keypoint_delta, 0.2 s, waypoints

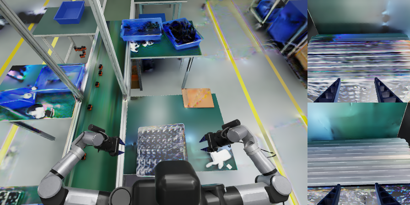R 317 1010 236, -41 91 -2, 2 -1 -100, 49. L -219 1013 219, 42 91 0, -1 1 100, 50. Camera 1243, -1 87 50, 100 1 0

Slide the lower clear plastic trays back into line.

R514457501496497508495498498 L486456502506496507506498498
